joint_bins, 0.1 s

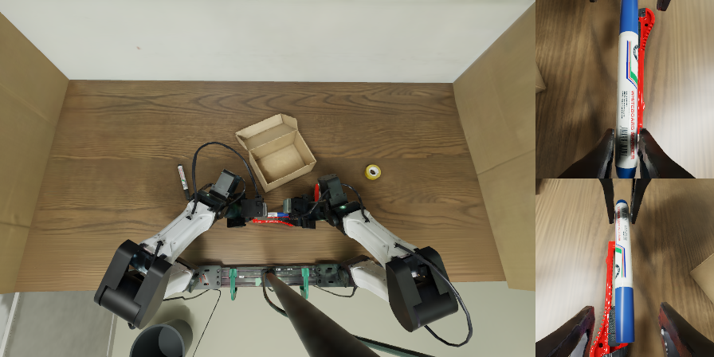R joints 19 77 27 -14 -46 -62, 195 -57 73, 4 78 -63, 100 -1 6, 45. L joints -29 82 37 -28 31 56, 194 53 60, -1 -57 -82, -100 0 2, 15. Camera 38 33 903, 32 -4 -95, -1 -100 3

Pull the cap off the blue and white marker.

128 130 128 130 128 128 119 128 128 128 128 128 128 1
